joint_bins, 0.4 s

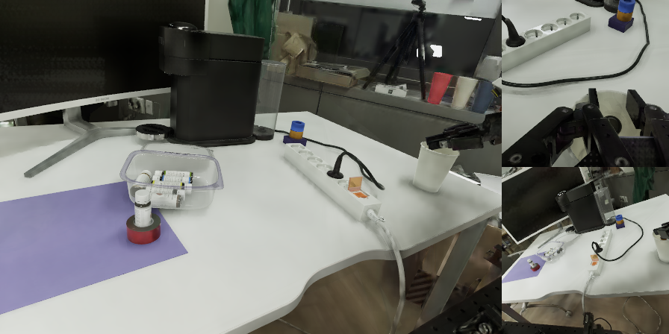R joints -51 59 -22 -80 76 89 38, 448 -496 118, 68 55 -48, 63 -77 1, 35. Camera 54 282 335, 76 -50 -42, -50 -86 12

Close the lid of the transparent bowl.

134 106 124 113 123 125 134 102
